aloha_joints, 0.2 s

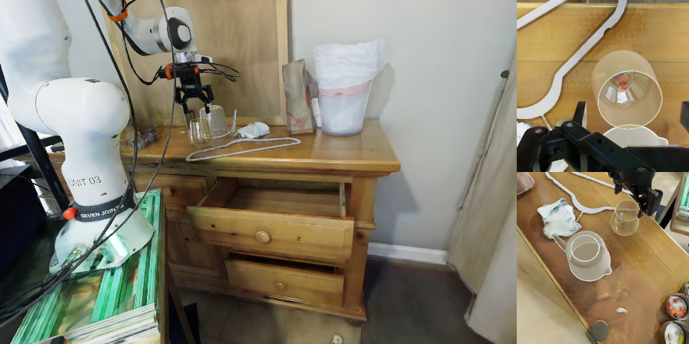R joints 50 -4 7 -135 -1 131 2, 266 413 135, -1 0 -100, -83 55 0, 88. Camera 202 -590 352, 24 86 -45, 94 -32 -9
[0.871, -0.074, 0.131, -2.358, -0.013, 2.286, 0.036, 1.00]

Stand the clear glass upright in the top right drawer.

[0.867, -0.022, 0.133, -2.385, -0.027, 2.366, 0.046, 1.00]
